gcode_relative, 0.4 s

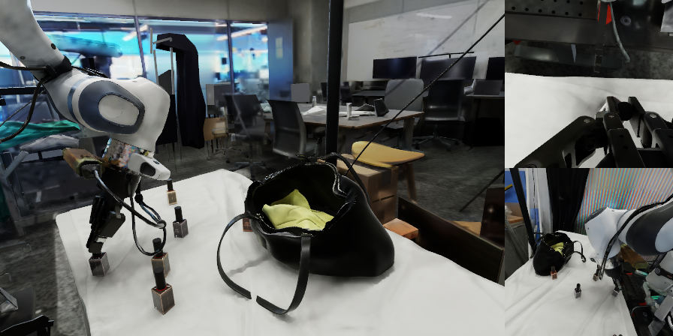R 327 150 72, -50 -5 -87, -11 99 0, 17. Camera 317 -473 397, 51 80 -32, 83 -55 -4

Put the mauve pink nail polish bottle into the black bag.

G91 G1 X31.4 Y-19.0 Z56.7 A0.1 B-4.9 C-0.8 S0.2
